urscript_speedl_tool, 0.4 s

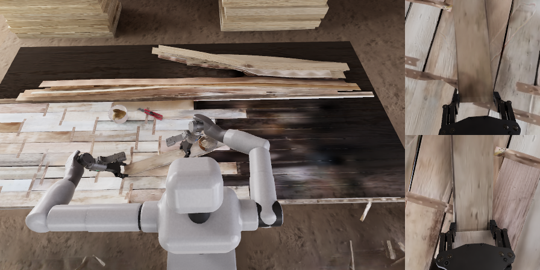R -117 1209 573, -35 93 -13, -35 0 94, 62. L -435 1202 466, 49 85 17, 32 0 -95, 62. Camera 1224, 0 87 50, 100 0 0

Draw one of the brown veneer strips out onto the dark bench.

speedl(in_tool([0.000, 0.001, 0.000, 0.00, 0.00, 0.00]), a=5) # right
rq_move(41) # right
speedl(in_tool([-0.041, 0.000, -0.025, 0.00, -0.01, 0.00]), a=5) # left
rq_move(132) # left
